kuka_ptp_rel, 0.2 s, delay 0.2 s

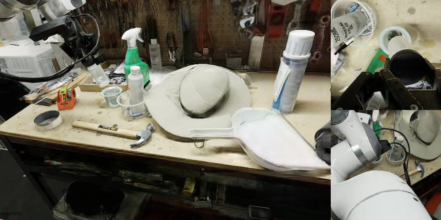R joints -6 1 -6 -122 -17 135 -1, 581 -152 184, 16 -24 -96, 1 97 -24, 50. Camera -18 -617 437, 78 27 -56, 27 -96 -8

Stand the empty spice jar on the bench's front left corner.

PTP_REL {A1 0.66, A2 -2.34, A3 1.16, A4 -2.52, A5 -0.17, A6 -0.64, A7 2.21}
GRIP(9.8)
